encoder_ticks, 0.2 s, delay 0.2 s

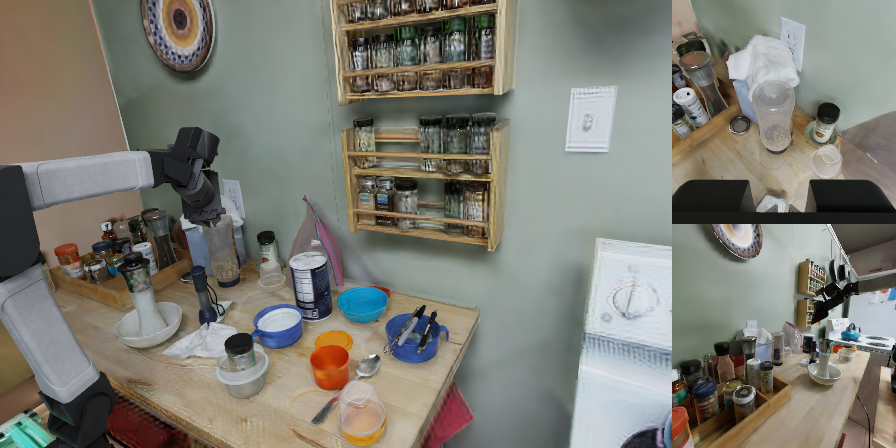R joints 4 84 77 -31 -32 -22, 391 106 249, 63 58 -51, 68 -74 0, 9. Camera -158 -602 548, 77 53 -36, 54 -84 -9
2097,3004,2929,1699,1685,1797,9

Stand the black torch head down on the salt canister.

2071,2905,2757,1749,1628,1752,54
